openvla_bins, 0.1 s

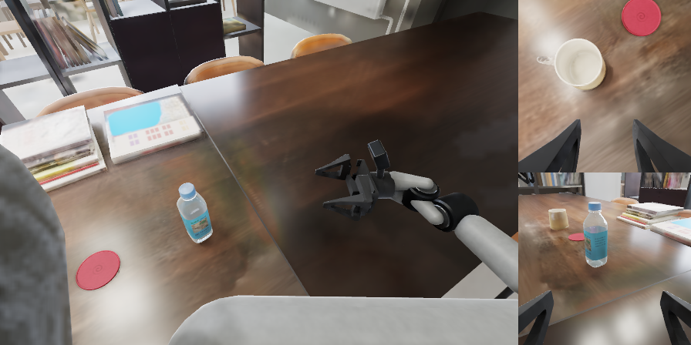R 140 32 546, -100 4 3, -1 -72 69, 89. L -435 207 273, 0 29 96, 100 1 -1, 41. Base. Camera 552, 0 -69 -72

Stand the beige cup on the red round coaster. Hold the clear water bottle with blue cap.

128 128 128 128 128 128 252 128 128 128 128 128 128 119 132 128 127
